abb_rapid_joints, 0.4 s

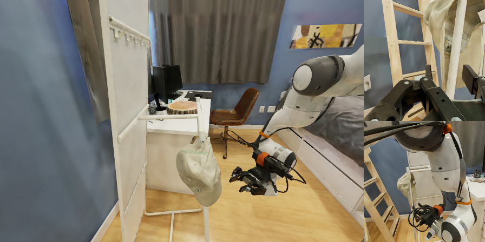R joints -28 66 0 -106 58 71 3, 381 67 37, -9 97 21, 99 8 7, 44. Camera 101 420 481, 84 -38 -39, -43 -90 -3
MoveAbsJ [-27.9,66.0,-0.4,-106.3,58.0,71.1,2.7], vmax, fine, tool0;
g_MoveTo 44.4;

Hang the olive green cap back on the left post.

MoveAbsJ [-27.8,65.6,-0.5,-106.9,58.1,71.4,2.6], vmax, fine, tool0;
g_MoveTo 43.6;
